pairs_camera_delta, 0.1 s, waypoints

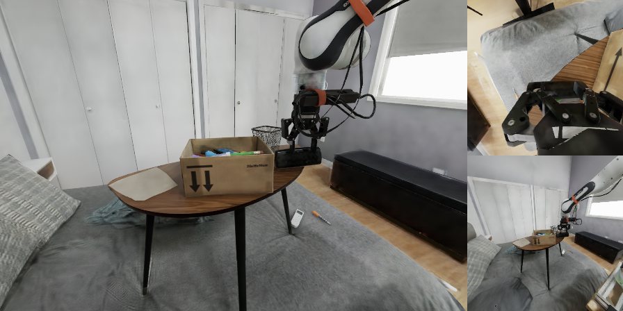R 214 -19 638, 3 95 31, -98 8 -16, 67. Camera 261, -3 -95 -31

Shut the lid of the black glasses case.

position x=-1 y=+0 z=+1 rotation rx=-0.2 ry=-0.1 rz=-0.5 grip=-1
